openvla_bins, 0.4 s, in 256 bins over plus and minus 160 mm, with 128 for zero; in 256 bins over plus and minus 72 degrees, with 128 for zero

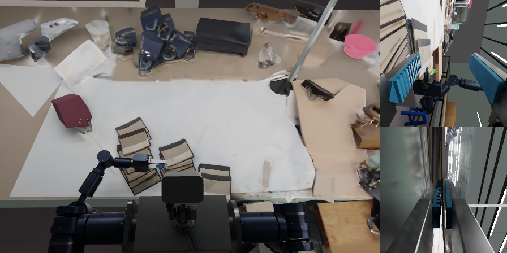R 146 425 1314, -2 -84 54, 2 -54 -84, 4. L -153 212 1293, 99 6 12, 13 -54 -83, 52. Camera 1350, 2 -55 -84

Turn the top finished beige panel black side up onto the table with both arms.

121 86 94 127 123 121 0 167 147 122 128 124 121 140
